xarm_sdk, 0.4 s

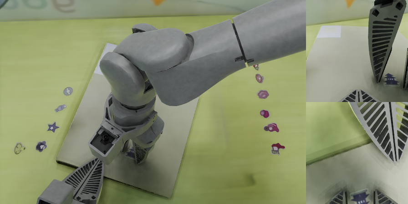R 386 78 27, 4 5 -100, 64 77 7, 33. L 362 147 28, 83 -37 -42, -41 -91 0, 0. Camera 34 55 817, 51 -3 -86, -6 -100 0
right.set_servo_cartesian([385.6, 77.6, 26.5, 176.1, -0.1, 140.2])
right.set_gripper_position(233)
left.set_servo_cartesian([362.3, 146.9, 27.6, -179.9, -65.2, -24.1])
left.set_gripper_position(0)

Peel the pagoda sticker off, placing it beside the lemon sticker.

right.set_servo_cartesian([383.8, 78.0, 26.4, 176.1, -0.2, 140.4])
right.set_gripper_position(149)
left.set_servo_cartesian([362.2, 146.8, 27.6, -179.8, -65.2, -24.2])
